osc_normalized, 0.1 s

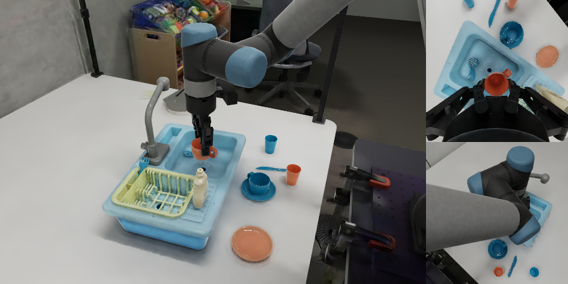R 567 -59 154, -1 1 -100, -63 78 1, 54. Camera 282 541 642, 31 -75 -59, -92 -39 0

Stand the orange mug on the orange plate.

[-0.096, 0.070, 0.000, 0.000, 0.000, 0.000, 0.67]
